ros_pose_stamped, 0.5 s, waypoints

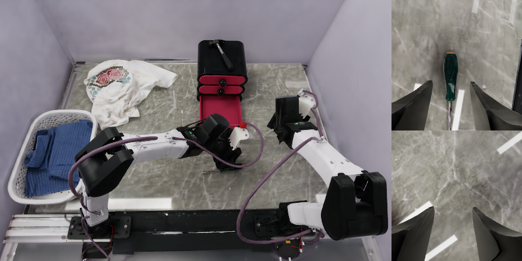R 328 -341 110, 62 -44 -65, -59 -81 -1, 56. L 213 -139 84, 4 -78 -63, -97 -18 17, 53. Camera -124 9 860, 50 -3 -86, -2 -100 2
right_pose: {position: {x: 0.3281, y: -0.3413, z: 0.1099}, orientation: {x: 0.863, y: -0.282, z: 0.400, w: 0.127}}
right_gripper: {position: 0.0556}
left_pose: {position: {x: 0.2126, y: -0.1385, z: 0.0838}, orientation: {x: 0.716, y: -0.548, z: 0.278, w: 0.331}}
left_gripper: {position: 0.0530}

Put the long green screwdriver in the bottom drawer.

right_pose: {position: {x: 0.3281, y: -0.3413, z: 0.1099}, orientation: {x: 0.863, y: -0.281, z: 0.400, w: 0.127}}
right_gripper: {position: 0.0557}
left_pose: {position: {x: 0.2089, y: -0.1583, z: 0.0233}, orientation: {x: 0.715, y: -0.552, z: 0.276, w: 0.331}}
left_gripper: {position: 0.0541}
